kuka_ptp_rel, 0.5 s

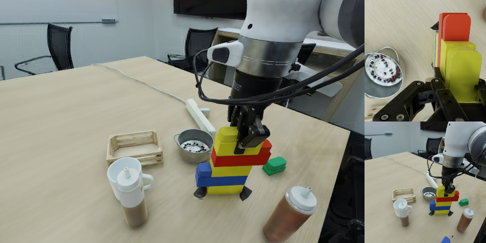R joints 34 11 -9 -131 0 142 -19, 481 227 170, 1 -2 -100, -69 73 -2, 31. Camera 411 531 420, 49 -66 -57, -79 -62 4

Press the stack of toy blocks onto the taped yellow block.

PTP_REL {A1 0.19, A2 -1.52, A3 -0.19, A4 0.57, A5 -0.72, A6 -2.35, A7 0.57}
GRIP(48.7)
